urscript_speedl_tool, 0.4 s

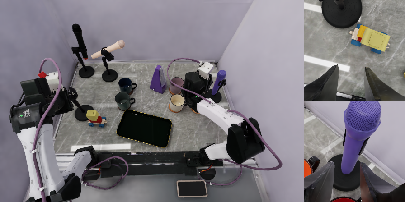R 325 603 497, 77 4 64, 63 -23 -74, 30. L -357 558 308, -18 72 67, 96 -1 27, 30. Camera 858, 2 86 51, 100 -2 0

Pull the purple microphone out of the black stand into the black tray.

speedl(in_tool([-0.007, 0.013, 0.014, -0.13, 0.01, 0.16]), a=5) # right
rq_move(170) # right
speedl(in_tool([0.000, 0.000, 0.000, 0.00, 0.00, 0.00]), a=5) # left
rq_move(169) # left
